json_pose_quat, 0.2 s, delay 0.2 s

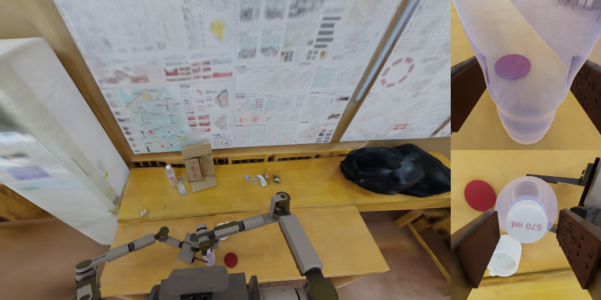R 294 24 241, 0 0 -100, 15 99 0, 48. L 295 32 118, -28 -88 -37, -95 31 0, 66. Camera -53 -69 1404, 69 -4 -72, -7 -100 -1
{"right": {"position": [0.294, 0.024, 0.241], "rotation": [0.001, 0.073, 0.997, -0.002], "gripper": 0.048}, "left": {"position": [0.295, 0.032, 0.118], "rotation": [0.452, 0.486, -0.671, 0.331], "gripper": 0.066}}

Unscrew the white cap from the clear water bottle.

{"right": {"position": [0.293, 0.024, 0.234], "gripper": 0.000}, "left": {"position": [0.295, 0.031, 0.117], "rotation": [0.454, 0.484, -0.671, 0.330], "gripper": 0.026}}
